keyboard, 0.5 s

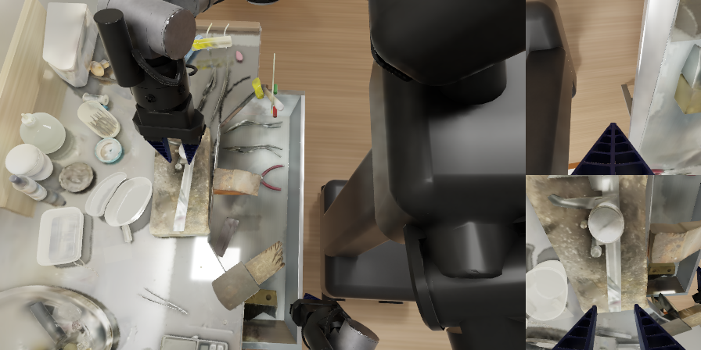R -162 662 265, -2 97 -26, 100 0 -9, 36. L 111 973 12, -14 93 35, -99 -16 5, 0. Camera 780, 0 94 33, 100 0 0

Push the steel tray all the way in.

L> d20 r1 s1 j1 z9
